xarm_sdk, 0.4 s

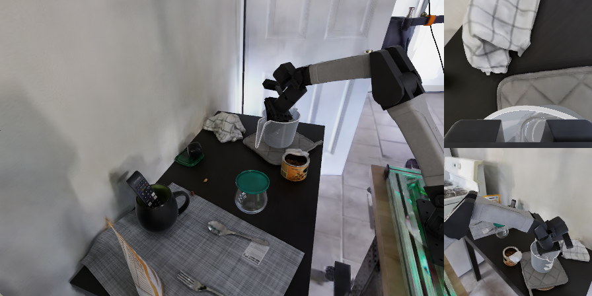R 481 -247 72, 55 -5 -83, -59 -73 -35, 10. Camera 317 551 558, 34 -75 -57, -92 -39 -3
arm.set_servo_cartesian([481.2, -246.5, 71.8, -157.1, -25.6, -49.2])
arm.set_gripper_position(117)

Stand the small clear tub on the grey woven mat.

arm.set_servo_cartesian([481.4, -246.3, 76.8, -156.9, -25.6, -49.4])
arm.set_gripper_position(3)
